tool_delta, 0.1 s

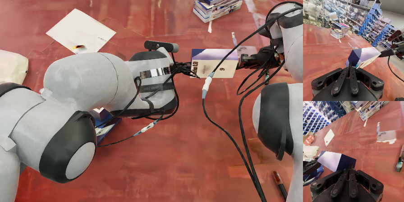R 307 813 725, -53 76 38, 84 50 20, 0. L 132 815 733, 69 45 56, 72 -41 -55, 0. Camera 953, 0 82 58, 100 0 0

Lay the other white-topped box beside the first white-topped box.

R497421488508491508500 L517544467480493496499
